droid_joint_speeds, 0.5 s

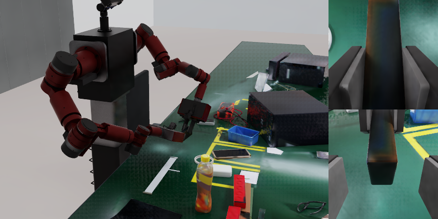R joints 147 -59 -8 83 -16 12 -107, 417 -99 107, 28 87 -40, 95 -30 0, 50. L joints -139 -118 134 -40 -48 74 62, 440 -21 108, -17 -55 -82, -96 29 0, 23. Camera 943 -1741 866, -32 88 -34, 94 34 0

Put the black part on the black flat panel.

[-0.04, -0.20, 0.01, -0.21, 0.04, 0.00, -0.04, 0.37, 0.00, 0.00, 0.00, 0.00, 0.00, 0.00, 0.00, 1.00]
